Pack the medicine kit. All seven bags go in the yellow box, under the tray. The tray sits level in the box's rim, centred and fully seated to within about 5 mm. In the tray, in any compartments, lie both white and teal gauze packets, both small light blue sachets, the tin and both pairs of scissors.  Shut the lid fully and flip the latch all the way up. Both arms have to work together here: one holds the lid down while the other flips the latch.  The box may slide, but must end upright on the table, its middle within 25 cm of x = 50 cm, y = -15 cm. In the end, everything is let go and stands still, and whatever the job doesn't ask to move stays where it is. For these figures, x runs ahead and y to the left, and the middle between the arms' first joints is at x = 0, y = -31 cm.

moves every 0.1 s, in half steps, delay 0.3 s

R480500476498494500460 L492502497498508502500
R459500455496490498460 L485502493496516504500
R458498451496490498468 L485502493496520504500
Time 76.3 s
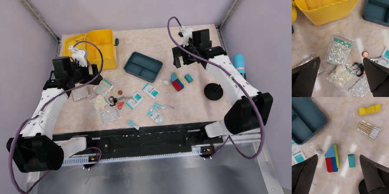C571 R540668363472574560591502541092 L423673342526568569596484479092

R451498438498488498494 L480498494498522504500
R453498436500490500500 L482490499500526504500
R453506436500490500500 L484484503504528504500
R447508436500490500500 L482490503502530504500
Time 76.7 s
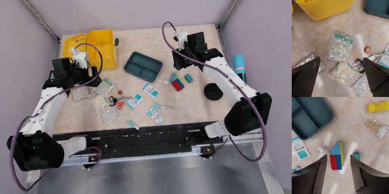C571 R535670358469577556589502546051 L421676340528571564596485475092

R445510438500490500500 L482496501502532504500
R448508442500492500500 L482498499502530504500
R446506442502492500500 L482498499502530502500
R446506444502494500500 L482496497502532502500
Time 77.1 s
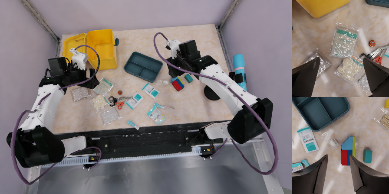C571 R527673347466579551584502554049 L418678338532574559593487466092

R448506446502494502500 L484494501504530502500
R446506446502494502500 L482498499504532504500
R444508445504494502500 L484500497502532504500
R446506448504494502500 L482498497502530502500
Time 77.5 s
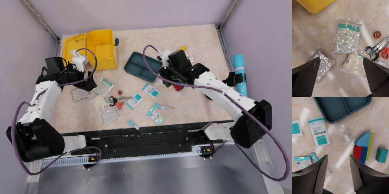C571 R519677336464581546579501561049 L414681337537577553589488455092

R444506447504494502500 L482498497502530502500
R444506449504494504500 L482500495502532502500
R446508452504496504500 L484500497504530502500
R442512447502494502500 L482502497504530502500
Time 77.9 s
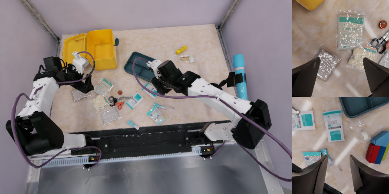C571 R511681326462583540574501567049 L411684336540579546583490445092

R442516445502494500500 L480502494502530502500
R442518449500496500500 L482500497502530502500
R442522447500496500500 L480500496502530502500
R442522447500496500500 L483502493502530502500
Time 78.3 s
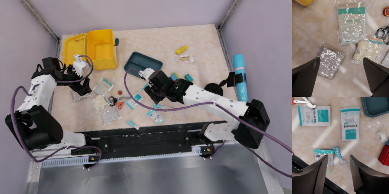C571 R502683316460584537569501573049 L407687334542582539576492435092

R442518451502496500500 L483502493502528500500
R438518449502494502500 L481504492502528502500
R434514449502494502500 L479504492502528502500
R431508453502496504500 L479504492504526502500
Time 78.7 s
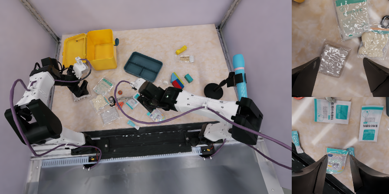C571 R495687306460586532563500578049 L404690333544584533567494426092

R425504452502494506500 L477506492502526504500
R425502454502496506500 L477508492502526504500
R429500456504496506500 L479508492502524504500
R442496469504498506500 L482504495500518504500
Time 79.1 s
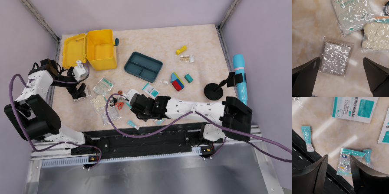C571 R488693296461588527557499582049 L401693331546585527557495418092

R452498478504500506500 L483502493500514502500
R459498485503502508500 L484502495500512502500
R459500485503502508500 L484504495500510502500
R461500485503502508500 L486502495500510502500
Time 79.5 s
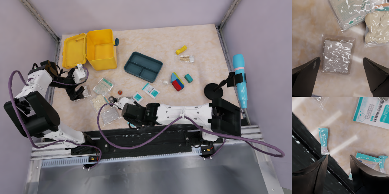C571 R480695288461589524552499586049 L398696331546586523548497412092

R463498489503502508500 L488502495500508500500
R462494493503502508500 L490502495498506500500
R462492493503502508500 L490502495498506498500
R463492491503502508500 L492502493
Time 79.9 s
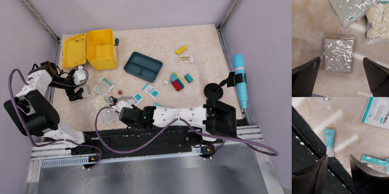C571 R478698285461589523550499586049 L397697330545587521544499410092

R465494489503502508500 L490500493498504498500
R470492494503502508500 L492498495
R474490498503504508500 L494496496
R476486502503504508500 L496496496
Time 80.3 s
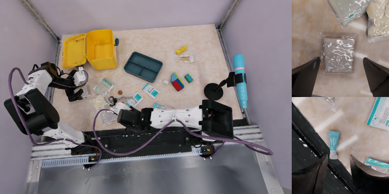C571 R476699283461589523549499587049 L396699330545587520541499409092

R476486504503504508500 L496494496
R476486502504504506500 L496494496
R476486502504504506500 L498494496
R480488502504504506500 L498494498
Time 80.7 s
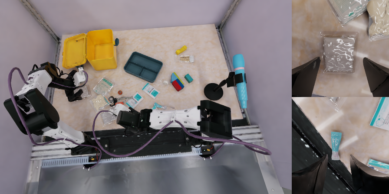C571 R475700282461589522549499587049 L395699330545587519540500408092

R490494501 L500492500
L502494500
hold
hold
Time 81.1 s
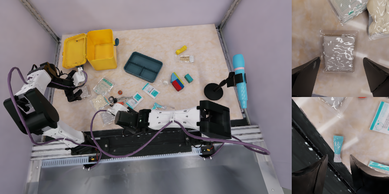C571 R473698283459588524550500587049 L395699330545587519540499408092

hold
hold
hold
R498516498 L496516506
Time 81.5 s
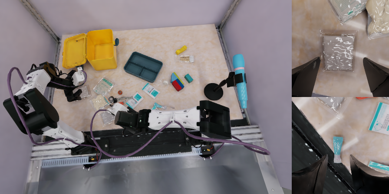C571 R472698283459588525551499586049 L395698329546587518540498408092

R496528498 L491528507
R496538498 L487536509
R500536498 L489528511
R506534498 L493524511
R510532499 L497522510506502502500
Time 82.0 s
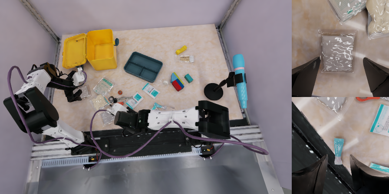C571 R471699283458587525551500586049 L394701329547587517540496409092

R512534497 L500524506
R514532497 L502526502
R514532497 L504530498
R514532497 L504532496
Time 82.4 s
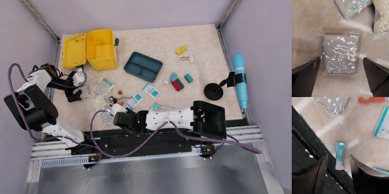C571 R470702283457587525551500586049 L393703330546587518540497408092

R514532497 L504532494
R516528497 L504524494
R516522497 L506518494
R514516499 L504516494
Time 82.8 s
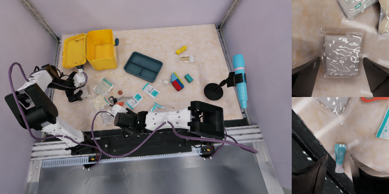C571 R470705283457587525551500586049 L392706331546587518540498408092

R514514497 L506514494
R516514497 L507514492
R516514499 L507514492
R514512499 L507514492
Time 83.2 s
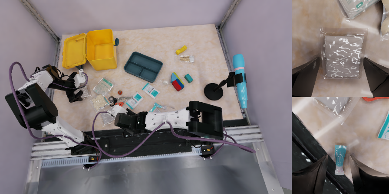C571 R470706283457587525551500586049 L392707331546587519540499408092

R514512499 L507514492
R514512497 L507514492
R514512497 L507514490
R514512499 L507514490
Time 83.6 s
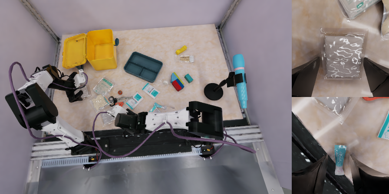C571 R470707283457586526551500586049 L392707331546587519540499408092

R514512499 L507514490
R514512497496500496460 L507514490496500500460
R514512497496500496460 L507514490496500500460
R514512497496500494463 L505514490496502500460
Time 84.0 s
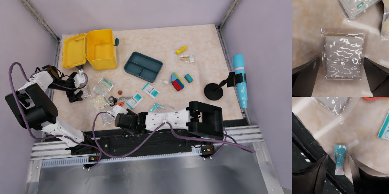C571 R470707283457586526551500586049 L392707331546587520540500408092

R516512497496500494481 L505514490496502500460
R516512497496500494481 L505514490496502500460
R514512497496500494481 L505514490496502500460
R514512497496500494490 L505512490
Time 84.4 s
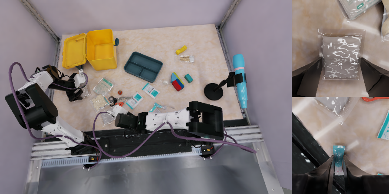C571 R470707283456586526551500586020 L392707332546586520540500408079

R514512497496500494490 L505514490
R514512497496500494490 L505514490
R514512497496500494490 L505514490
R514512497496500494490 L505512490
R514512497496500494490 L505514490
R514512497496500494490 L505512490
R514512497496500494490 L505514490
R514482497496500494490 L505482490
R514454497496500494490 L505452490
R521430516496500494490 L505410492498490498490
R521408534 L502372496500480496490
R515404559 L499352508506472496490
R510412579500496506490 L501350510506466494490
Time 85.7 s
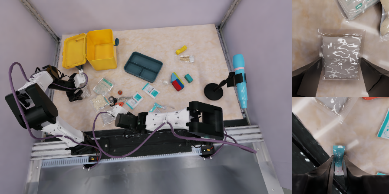C571 R471706283458587526551499586021 L393706331547586518540498408079

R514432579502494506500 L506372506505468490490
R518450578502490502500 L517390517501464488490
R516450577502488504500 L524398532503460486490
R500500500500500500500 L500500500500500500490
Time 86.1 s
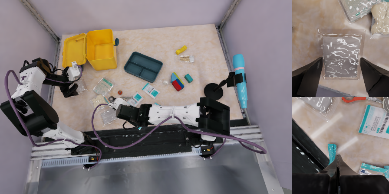C571 R474698291461588525553499585000 L392689333545586525549500413079

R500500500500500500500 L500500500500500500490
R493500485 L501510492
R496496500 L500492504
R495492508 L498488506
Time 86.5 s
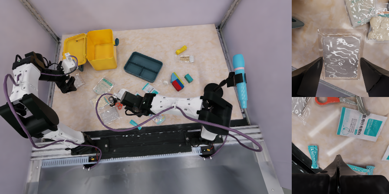C571 R479699299464590525553498585000 L393683334545584529558497419079

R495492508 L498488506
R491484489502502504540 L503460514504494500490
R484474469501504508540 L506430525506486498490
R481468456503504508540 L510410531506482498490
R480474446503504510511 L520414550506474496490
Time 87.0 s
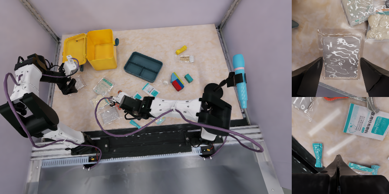C571 R478699296464590524552498585004 L393684333546585527557496418079

R480480444505506512506 L535430561507470492490
R484484451505508512500 L545444568505466490490
R484478473507508515500 L542452581507462490490
R481470490505508514500 L535456597511460493490
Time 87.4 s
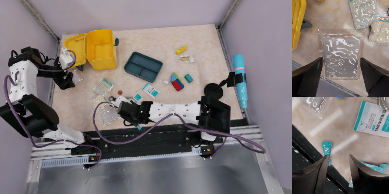C571 R476699290463590524552499585048 L393675339543584534563498423079

R483468507505506514500 L528460602512460495490
R485466509505504512500 L526462606514458497490
R485466507505504512500 L524458608514456497490
R487468507505504510500 L522454608516456499490
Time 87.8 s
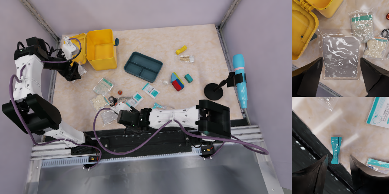C571 R476701284463590524554499584048 L401671348542582539573495432079

R487470507505502510500 L521452612518456499490
R490480503504500506500 L523452612520456500490
R492490501 L522452610520456500490
R496498500 L521450612522456502490
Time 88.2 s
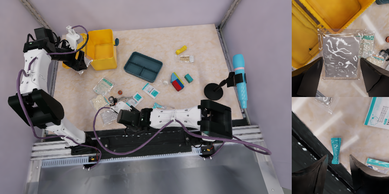C571 R476699285461588526555499583048 L406669360537580547583493445079

R496498498 L523446614522454502490
R496498498 L521444612522456502490
R496498498 L523444612524454500490
R496498500 L522444610524454500490
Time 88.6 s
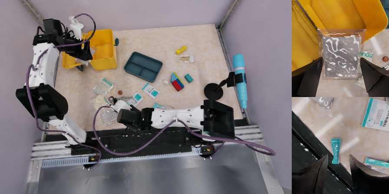C571 R475697285460587528556499583048 L412667373530579554591494459079

L520444606526454500490
L522444606528456500490
L519448594528458500490
R502504498 L516450583528460500490
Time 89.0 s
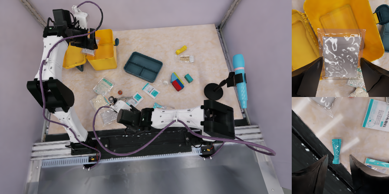C571 R474697285459587528555500583048 L417664387520576562597496475079

R502504498 L509452567526466502490
R502504498 L504462554524468502490
R504506498 L499470544522470502490
R504506498 L497476540520472502490
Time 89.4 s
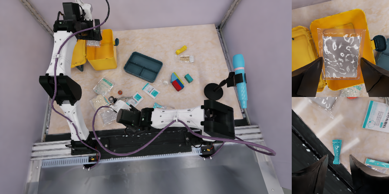C571 R474697285458587528555500583048 L421663398510572568599497489079

R504506498 L499480538518476501490
R504506498 L501486538516478501490
R504506498 L501486536516480503490
R502506500 L501476536520480504490
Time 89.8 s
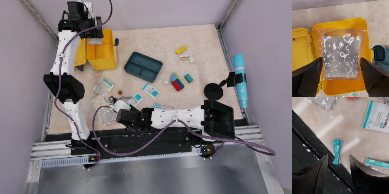C571 R474696285458587528555500583048 L422663401503571571600497499079

R502506500 L501466536522482502490
R502504500 L501458534522484502490
L500460530520488502490
L500462528520490502490
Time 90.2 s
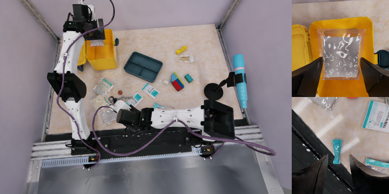C571 R474697285459587528555500583048 L422668403498573569600498505078

L500458528520490502490
L502456528520492502490
L500456526520492502490
L502458524518494501490
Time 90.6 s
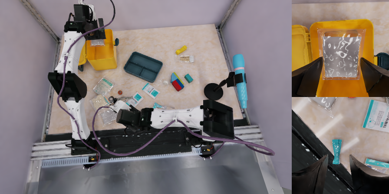C571 R474697285459587527555499583048 L422669403496572569600498507078

L502468520514496501490
L499476512510496501490
L500488506
hold
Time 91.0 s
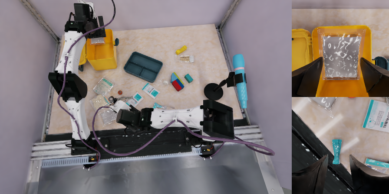C571 R474697285459587527555499584048 L423666406494568573600498510078

L498508496
L500508494
L500508494
L500508494
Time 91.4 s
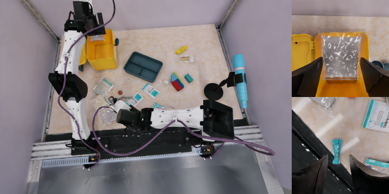C571 R474697285459587527555499584048 L423662408492565576599498511078

L500508494
L500508494
L500506496
hold
L500496498
L500496498
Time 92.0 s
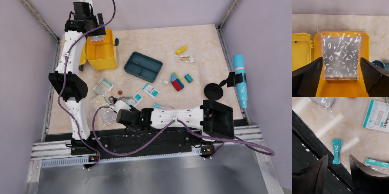C571 R474697285459587527555499584048 L423664407492565575599498512078

L500496498
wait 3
L500526498494502500490
L500558496490500501490
L500578496486500501490
L502600496484500501490
L504594504486500499490
L503594508488500499490
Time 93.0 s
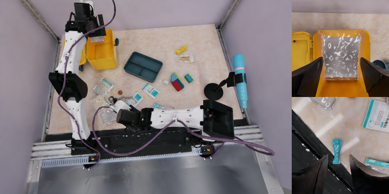C571 R474697285459587527555499584048 L423667406492568573599499511078

L503604510488500499490
L504616506486500499490
L504610506486498499490
L503606508490498499490
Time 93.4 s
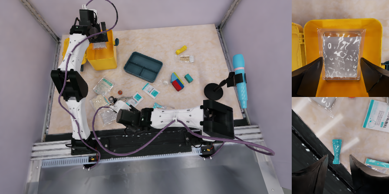C571 R474697285459587527555499584048 L422678405492573568599500511078

L503600508494498500490
L503574508498498498514
L505550510500498498511
L505528512502498498510
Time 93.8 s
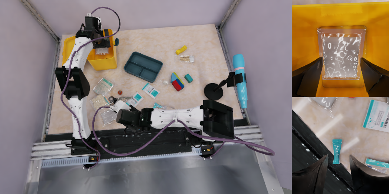C571 R474697285459587527555499584048 L423692404492578562599501511078

L503522510
L503522508
L504524506
L504522504
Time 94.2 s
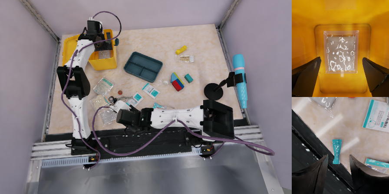C571 R474697285459587527555499584048 L423697404492578562599501511089

L504518500
L504466500506500498500
L502412500514502499500
L502368500520502500500
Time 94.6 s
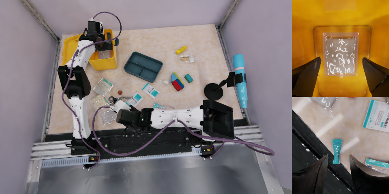C571 R474697285459587527555499584048 L423699405492578562599501512089

L500324500528502498500
L498334500526500500500
L498318498528500498500
L498316496526500500500
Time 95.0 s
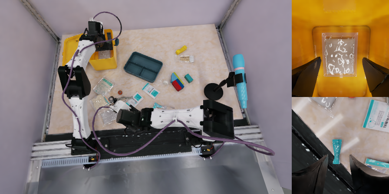C571 R474697285459587527555499584048 L423696406492577563599500512089

L499354492518502499500
L499342488524502500500
L499330482526502500500
L497352482522500500500
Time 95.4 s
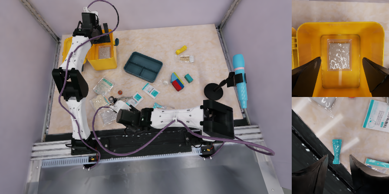C571 R474697285459587527555499584048 L423678408493570572599498512089

L499364456514508501500
L500388426502516502500
L498414424498516502500
L495446411494522504500
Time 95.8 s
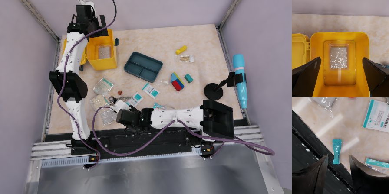C571 R474697285459587527555499584048 L424665409493563577599496512089

L495478405494526504500
L496500397490530505500
L491490405500530504500
L486474417508530503500
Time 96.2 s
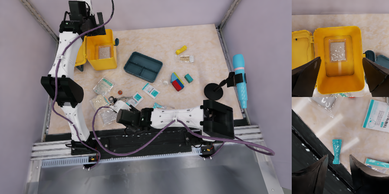C571 R474697285459587527555499584048 L425657399499565576600496505089

L484470417512530503500
L488470419514530503500
L490476419514532503500
L492484419512532503500
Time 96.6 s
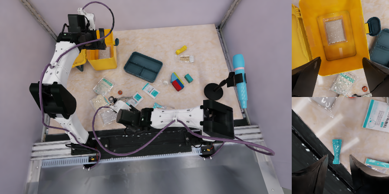C571 R474697285459587527555499584048 L426665382509573568600496492089

L492488419510534503500
L492490417508534505500
L495494415508534505500
L495496413508534505500
